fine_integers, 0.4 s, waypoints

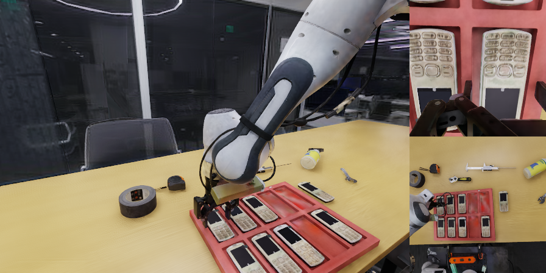R 504 212 32, 0 0 -100, -1 100 0, 73. Camera 67 458 473, 86 -40 -31, -42 -91 0
50409,21247,3229,-228,31410,17,7338

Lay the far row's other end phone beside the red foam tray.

50499,21178,3117,-221,31489,45,4209
